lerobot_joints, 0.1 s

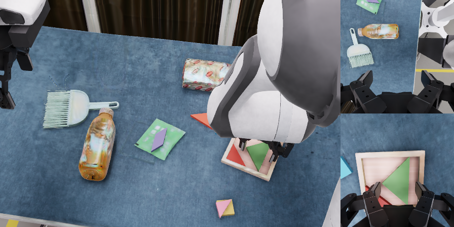R joints 16 16 -8 -148 7 163 -25, 431 -203 22, -1 -1 -100, -32 -95 1, 61. L joints 1 -40 0 -154 -1 112 44, 321 254 296, -4 -2 -100, -100 -5 4, 85. Camera -90 -79 820, 60 10 -80, 16 -99 0
{"right_j1.pos": 15.5, "right_j2.pos": 15.8, "right_j3.pos": -8.1, "right_j4.pos": -148.5, "right_j5.pos": 6.6, "right_j6.pos": 163.4, "right_j7.pos": -24.8, "right_grip.pos": 72, "left_j1.pos": 0.8, "left_j2.pos": -40.2, "left_j3.pos": 0.4, "left_j4.pos": -154.4, "left_j5.pos": -0.9, "left_j6.pos": 111.7, "left_j7.pos": 43.9, "left_grip.pos": 100}

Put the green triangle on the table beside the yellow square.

{"right_j1.pos": 14.9, "right_j2.pos": 18.1, "right_j3.pos": -7.0, "right_j4.pos": -147.0, "right_j5.pos": 7.9, "right_j6.pos": 164.6, "right_j7.pos": -25.3, "right_grip.pos": 72, "left_j1.pos": 0.8, "left_j2.pos": -40.2, "left_j3.pos": 0.4, "left_j4.pos": -154.4, "left_j5.pos": -0.9, "left_j6.pos": 111.7, "left_j7.pos": 43.9, "left_grip.pos": 100}
